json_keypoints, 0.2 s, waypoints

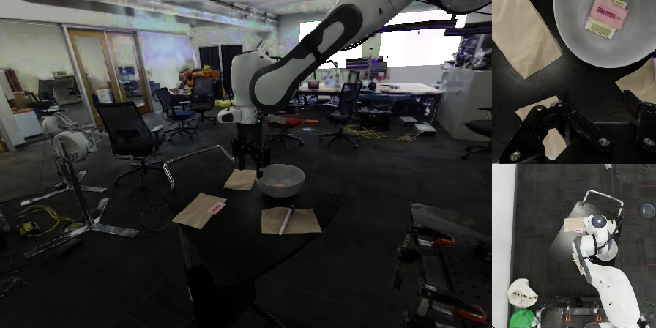R 672 -69 112, 2 -2 -100, -94 34 -2, 74. Camera 378 542 455, 41 -81 -42, -90 -43 -4
{"arm": {"points": [670.0, -65.8, 231.6, 716.0, -84.5, 112.8, 627.6, -53.0, 110.6]}}

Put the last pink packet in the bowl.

{"arm": {"points": [734.8, -14.5, 219.1, 781.2, -21.3, 99.1, 688.4, -8.6, 99.1]}}
